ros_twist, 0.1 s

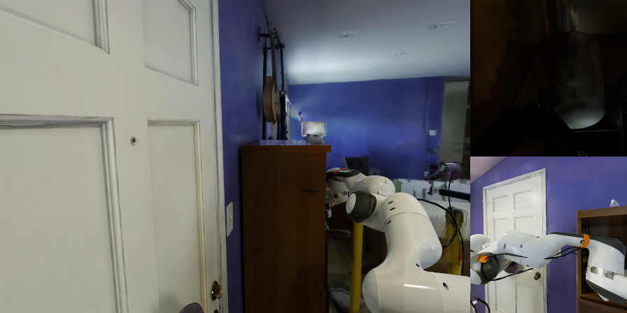R 620 492 -352, -46 83 -33, 89 45 -11, 59. Camera -619 115 106, 87 47 -13, 47 -88 -3

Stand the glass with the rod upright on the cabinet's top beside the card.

twist: {linear: {x: 0.000, y: 0.000, z: 0.000}, angular: {x: 0.00, y: 0.00, z: 0.00}}
gripper: {position: 0.050}
